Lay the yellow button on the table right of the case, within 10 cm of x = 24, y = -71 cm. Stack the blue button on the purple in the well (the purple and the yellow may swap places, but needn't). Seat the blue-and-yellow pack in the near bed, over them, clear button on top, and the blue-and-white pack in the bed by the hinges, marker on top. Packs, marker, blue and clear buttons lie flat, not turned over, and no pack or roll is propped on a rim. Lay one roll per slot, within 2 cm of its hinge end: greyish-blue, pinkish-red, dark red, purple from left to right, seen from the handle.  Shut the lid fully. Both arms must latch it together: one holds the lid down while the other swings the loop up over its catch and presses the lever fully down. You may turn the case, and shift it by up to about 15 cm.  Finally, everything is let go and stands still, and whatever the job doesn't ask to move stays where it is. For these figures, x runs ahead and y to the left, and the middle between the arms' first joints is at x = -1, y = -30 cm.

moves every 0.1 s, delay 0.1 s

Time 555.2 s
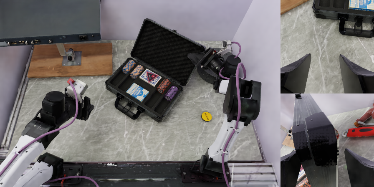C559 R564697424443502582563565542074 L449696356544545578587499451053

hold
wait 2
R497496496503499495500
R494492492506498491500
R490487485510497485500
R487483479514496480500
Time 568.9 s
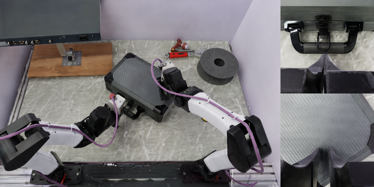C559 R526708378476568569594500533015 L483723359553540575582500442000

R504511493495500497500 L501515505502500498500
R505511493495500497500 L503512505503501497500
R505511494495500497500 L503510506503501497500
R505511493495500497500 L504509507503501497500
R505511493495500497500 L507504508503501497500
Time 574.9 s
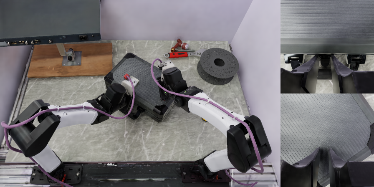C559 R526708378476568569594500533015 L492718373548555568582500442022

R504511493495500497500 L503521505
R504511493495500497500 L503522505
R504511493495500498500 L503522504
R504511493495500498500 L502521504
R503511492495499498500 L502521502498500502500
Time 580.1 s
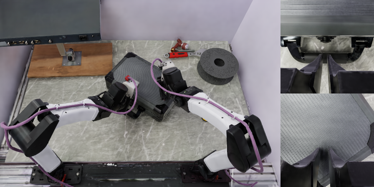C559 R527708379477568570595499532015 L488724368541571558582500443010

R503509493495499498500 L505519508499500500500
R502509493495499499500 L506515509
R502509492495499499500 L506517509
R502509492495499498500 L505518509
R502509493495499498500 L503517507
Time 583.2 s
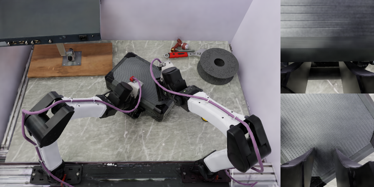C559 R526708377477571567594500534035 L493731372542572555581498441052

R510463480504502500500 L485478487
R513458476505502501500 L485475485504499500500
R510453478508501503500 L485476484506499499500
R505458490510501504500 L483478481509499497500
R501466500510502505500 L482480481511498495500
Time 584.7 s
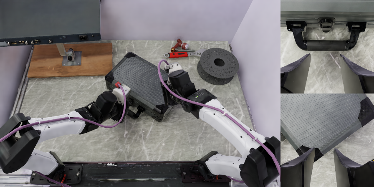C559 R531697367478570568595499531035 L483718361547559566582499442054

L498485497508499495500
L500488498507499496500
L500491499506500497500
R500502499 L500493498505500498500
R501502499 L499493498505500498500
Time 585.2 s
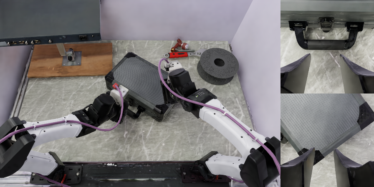C559 R531696368478568570595499531035 L483716360549555568582499442054

R500502499 L499493498505500498500
R500502499 L500493499504500498500
R501502499 L501494501503500498500
R501502499 L501496502
R501502498 L500500500
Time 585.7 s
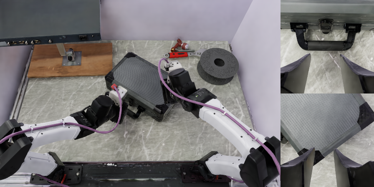C559 R531696368478568570595499531035 L483714360550551570582499443054

R501502498 L499501500
R501502498 L499502499
R501502499
R501502499
R501502499
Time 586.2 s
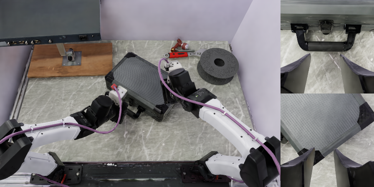C559 R531696368478568569595499531035 L483714360550551570582499443054

R501502499
R500502499
hold
hold
hold
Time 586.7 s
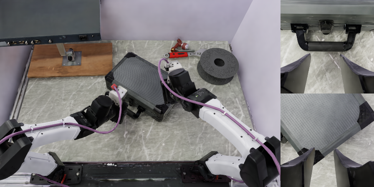C559 R531696368478569569595499531035 L483714360550551570582499443054

hold
hold
hold
hold
hold
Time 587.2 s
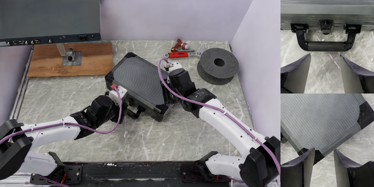C559 R531696368478569569595499531035 L483714360550551570582499443054

done
